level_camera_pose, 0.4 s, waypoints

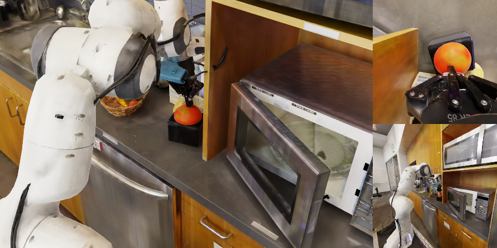R 8 712 1106, 17 98 4, -79 11 60, 0. Camera 848, 0 58 81, 100 0 0
R502678527517598504421511560000

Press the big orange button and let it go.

R502683527518598507422510561000
